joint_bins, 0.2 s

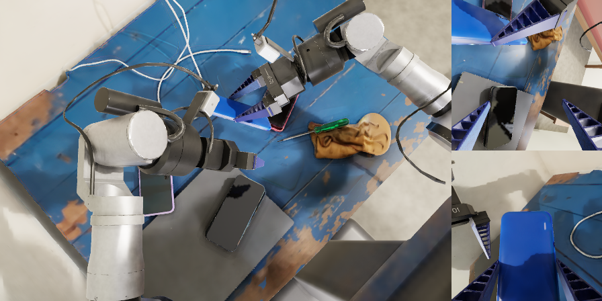R joints -24 -24 3 -87 -89 68 -124, 435 -43 164, 34 89 -30, 69 -45 -57, 76. L joints -67 42 -46 -76 105 90 102, 342 34 196, -35 -54 -77, -70 -39 59, 103. Camera 249 159 907, 17 -16 -97, -69 -72 0

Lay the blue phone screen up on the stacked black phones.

138 135 117 130 109 128 125 87 127 124 134 144 138 130 133 254
